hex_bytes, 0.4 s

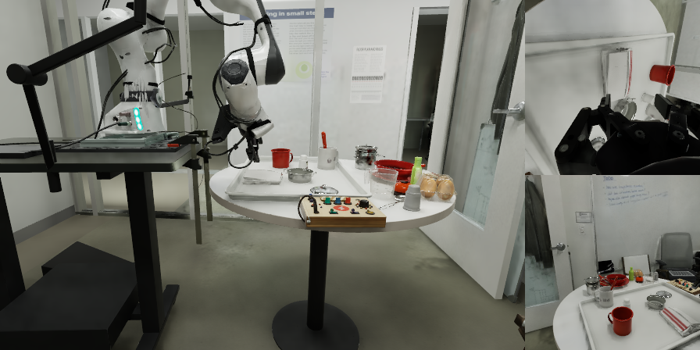R -14 159 977, 16 71 69, 13 -71 70, 74. Camera 293, 0 24 97, 100 0 0

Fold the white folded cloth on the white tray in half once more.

8018037F180E8097FE013
